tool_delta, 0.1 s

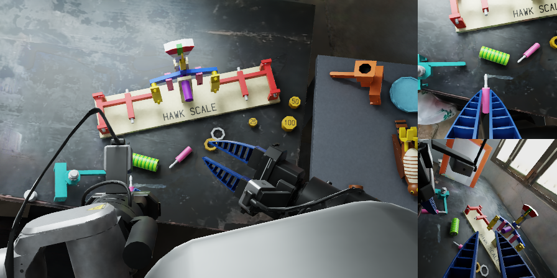R 9 706 187, -83 19 52, 37 -50 78, 26. L -146 793 129, -3 91 42, 100 1 7, 11. Camera 869, 0 96 29, 100 0 0

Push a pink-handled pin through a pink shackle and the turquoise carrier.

R492497496496501490501 L500500500500500500489
